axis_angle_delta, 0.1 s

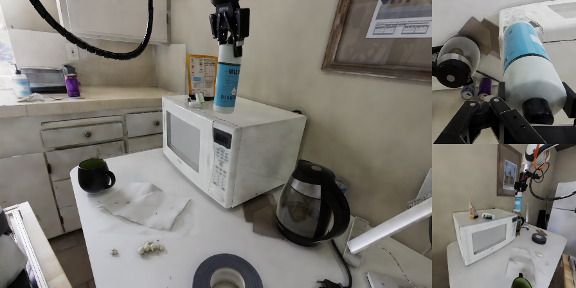R 550 -143 512, 23 -6 -97, 30 95 1, 62. Camera 65 -519 502, 71 59 -38, 66 -75 8

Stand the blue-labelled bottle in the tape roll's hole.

position: -4.1 -3.4 -0.3; rotation: -0.36 -0.44 -0.82 3.7; gripper: 2.2
